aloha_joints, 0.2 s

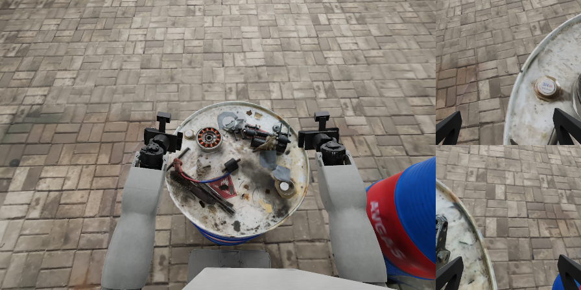R joints 7 -8 -1 97 1 -41 -1, 587 -301 108, 77 -12 -63, -1 -99 17, 89. L joints -9 11 -2 -102 0 42 3, 572 263 124, 78 1 -63, -10 -98 -15, 86. Torso joints -40. Base. Head 0 64. Camera 162 59 834, 45 1 -89, 1 -100 -1
[-0.155, 0.184, -0.040, -1.776, -0.007, 0.725, 0.045, 0.95, 0.114, -0.148, -0.013, 1.695, 0.015, -0.709, -0.017, 0.99, -0.040, 0.000, 0.000, 0.000, 0.000, 1.109]

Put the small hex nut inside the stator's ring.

[-0.193, 0.262, -0.124, -1.836, -0.014, 0.769, 0.151, 0.83, 0.114, -0.148, -0.013, 1.695, 0.015, -0.709, -0.017, 0.99, -0.040, 0.000, 0.000, 0.000, 0.000, 1.109]
